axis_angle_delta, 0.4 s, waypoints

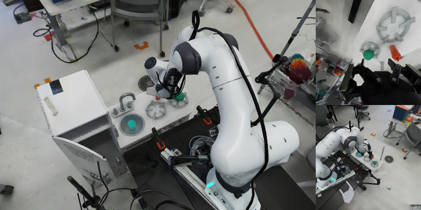R 621 -96 136, 4 -38 -92, 78 59 -21, 87. Camera -112 362 1240, 51 -26 -82, -45 -89 0

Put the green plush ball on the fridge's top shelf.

position: -0.3 -4.9 -3.9; rotation: -0.63 -0.17 -0.76 8.7; gripper: 8.8
